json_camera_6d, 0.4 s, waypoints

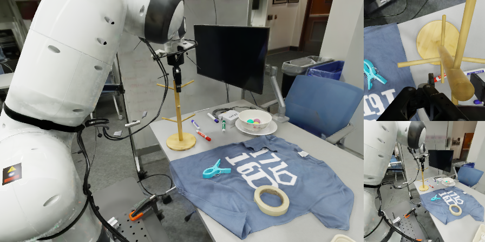R -18 -154 928, 7 88 47, -10 -46 88, 55. Camera 619, -7 -87 -48
{"arm": {"position": [-0.018, -0.154, 0.928], "rotation": [-0.992, 0.114, -0.059, -0.105, -0.458, 0.883], "gripper": 0.055}}

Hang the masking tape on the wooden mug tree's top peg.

{"arm": {"position": [-0.019, -0.192, 0.905], "rotation": [-0.985, 0.172, -0.027, -0.104, -0.458, 0.883], "gripper": 0.055}}
